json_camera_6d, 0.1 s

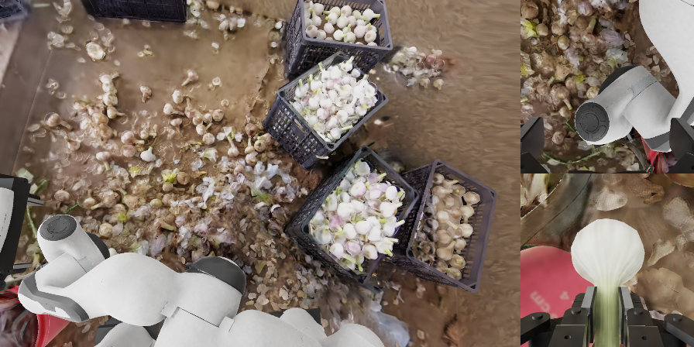R -625 298 822, -47 53 71, 73 -22 64, 15. L -352 91 382, -15 27 95, 4 96 -27, 85. Camera 1067, 14 -24 -96
{"right": {"position": [-0.625, 0.298, 0.822], "rotation": [-0.496, -0.821, 0.282, 0.732, -0.221, 0.644], "gripper": 0.015}, "left": {"position": [-0.352, 0.091, 0.382], "rotation": [0.987, 0.006, 0.159, 0.037, 0.961, -0.272], "gripper": 0.085}}

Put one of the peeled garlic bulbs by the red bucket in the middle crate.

{"right": {"position": [-0.581, 0.274, 0.797], "rotation": [-0.499, -0.814, 0.297, 0.731, -0.212, 0.648], "gripper": 0.000}, "left": {"position": [-0.352, 0.091, 0.382], "rotation": [0.987, 0.006, 0.159, 0.038, 0.961, -0.272], "gripper": 0.085}}
